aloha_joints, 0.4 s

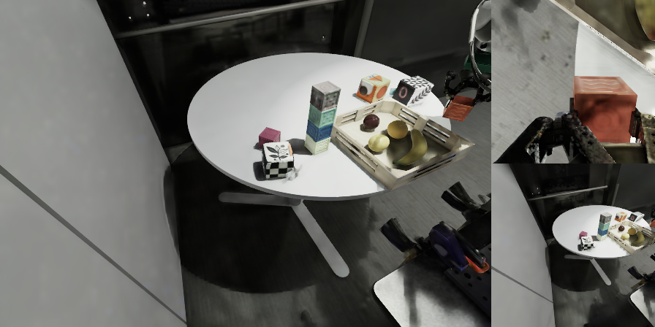R joints -28 23 -5 -128 5 150 23, 461 -295 94, 1 1 -100, 85 52 1, 48. Camera 141 525 527, 66 -25 -71, -41 -91 -7
[-0.480, 0.407, -0.085, -2.228, 0.091, 2.624, 0.404, 0.55]

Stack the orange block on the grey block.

[-0.472, 0.381, -0.093, -2.239, 0.081, 2.609, 0.416, 0.10]
